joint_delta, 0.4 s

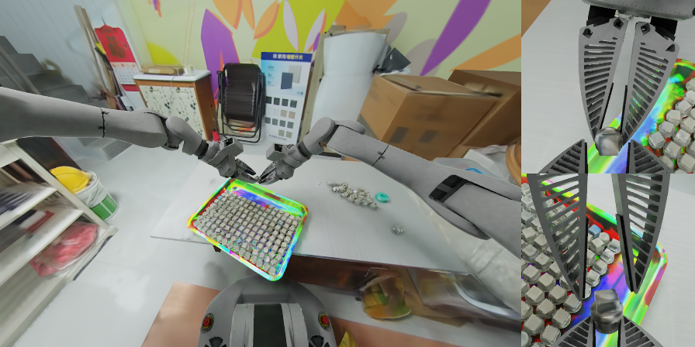R joints 0 -45 -56 -107 10 -40 56, 564 12 155, 22 58 -79, 97 -1 26, 19. L joints -58 57 130 -104 -60 9 -28, 556 51 183, 23 -65 -73, -97 -15 -17, 34. Base. Camera 51 25 646, 75 -1 -66, -1 -100 0

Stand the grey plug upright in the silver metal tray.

R500500500500500500500493 L509490498504498500507499
